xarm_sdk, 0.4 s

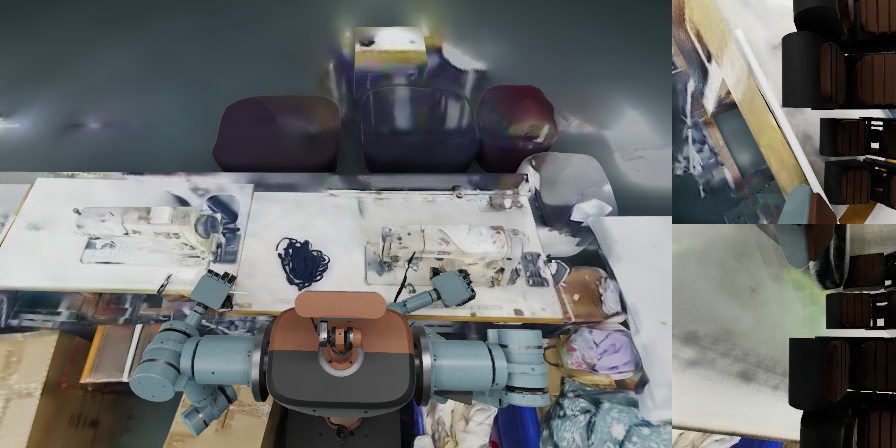R 359 -394 19, 12 -8 -99, 2 100 -7, 15, tips -67 -81 99, -76 -116 113, -46 -109 102, -14 -82 62, 5 -92 53. L 337 440 -3, 20 22 -95, 98 -3 20, 7, tips -71 86 96, -67 101 100, -43 107 97, -12 82 61, 8 92 53. Camera -166 -11 1276, 53 3 -85, 3 -100 -2
right.set_servo_cartesian([358.8, -394.1, 19.3, -175.7, 7.2, 179.3])
right.set_gripper_position(89)
right.move_thumb(-66.9, -80.5, 98.7)
right.move_index(-76.1, -115.6, 113.0)
right.move_middle(-46.4, -108.8, 101.8)
right.move_ring(-14.2, -81.7, 61.8)
right.move_little(5.4, -91.9, 52.9)
left.set_servo_cartesian([337.2, 439.6, -3.4, 168.1, -12.9, 90.6])
left.set_gripper_position(38)
left.move_thumb(-70.8, 86.3, 95.6)
left.move_index(-66.9, 101.2, 99.9)
left.move_middle(-43.0, 107.3, 97.2)
left.move_ring(-12.1, 82.3, 60.8)
left.move_little(8.3, 91.5, 52.7)

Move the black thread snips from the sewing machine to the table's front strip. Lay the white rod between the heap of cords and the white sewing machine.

right.set_servo_cartesian([355.7, -394.8, 30.8, -175.2, 8.0, 179.2])
right.set_gripper_position(72)
right.move_index(-75.9, -115.3, 112.9)
right.move_middle(-46.5, -109.0, 101.9)
right.move_little(5.4, -91.9, 52.8)
left.set_servo_cartesian([336.9, 439.3, 1.8, 168.5, -13.1, 90.6])
left.set_gripper_position(36)
left.move_index(-66.9, 101.1, 100.0)
left.move_ring(-12.1, 82.4, 61.0)
left.move_little(8.3, 91.6, 52.9)
